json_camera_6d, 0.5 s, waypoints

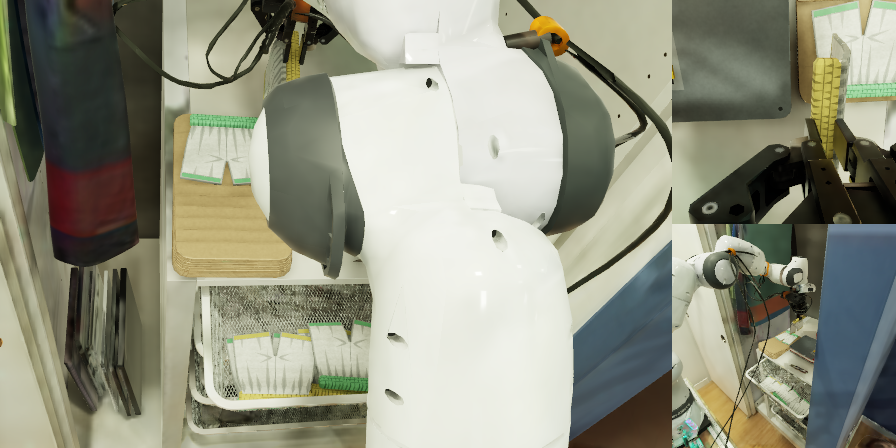R -57 -232 1008, -19 55 82, -98 -6 -19, 17. Camera 885, 20 -55 -81
{"arm": {"position": [-0.057, -0.232, 1.008], "rotation": [0.056, 0.836, -0.545, -0.981, -0.056, -0.187], "gripper": 0.017}}

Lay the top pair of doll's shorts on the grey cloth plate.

{"arm": {"position": [-0.012, -0.230, 1.018], "rotation": [-0.676, 0.517, -0.525, -0.707, -0.654, 0.268], "gripper": 0.000}}
